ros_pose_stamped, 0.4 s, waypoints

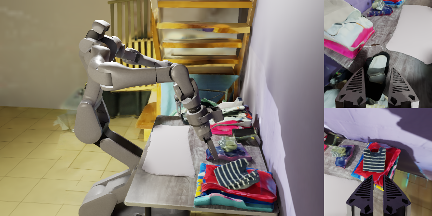R 443 -433 208, 36 19 -91, 31 -95 -8, 36. L 284 467 42, 31 -46 -83, -88 -46 -8, 99. Base. Camera 379 -1748 892, -11 93 -34, 99 12 0
right_pose: {position: {x: 0.4431, y: -0.4330, z: 0.2084}, orientation: {x: -0.967, y: -0.145, z: -0.196, w: 0.071}}
right_gripper: {position: 0.0360}
left_pose: {position: {x: 0.2844, y: 0.4668, z: 0.0425}, orientation: {x: 0.813, y: -0.505, z: 0.267, w: 0.118}}
left_gripper: {position: 0.0990}
base: {forward: 0.0000, left: 0.0000, turn_left: 0.000}

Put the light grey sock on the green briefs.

right_pose: {position: {x: 0.4430, y: -0.4330, z: 0.2087}, orientation: {x: -0.967, y: -0.145, z: -0.195, w: 0.071}}
right_gripper: {position: 0.0376}
left_pose: {position: {x: 0.2852, y: 0.4678, z: 0.0412}, orientation: {x: 0.815, y: -0.502, z: 0.266, w: 0.116}}
left_gripper: {position: 0.0282}
base: {forward: -0.0001, left: -0.0002, turn_left: 0.000}
